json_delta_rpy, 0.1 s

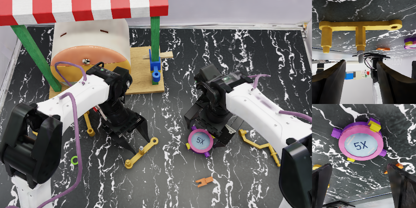R 286 -130 69, 2 -2 -100, -61 -79 0, 89. L 249 68 71, -34 -36 -87, 71 -70 1, 49. Camera -7 10 853, 44 1 -90, 3 -100 0

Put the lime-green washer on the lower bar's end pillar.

{"left": {"position": {"x": -2.6, "y": 12.2, "z": 4.1}, "rotation": {"roll": 1.8, "pitch": -2.1, "yaw": -0.8}}}
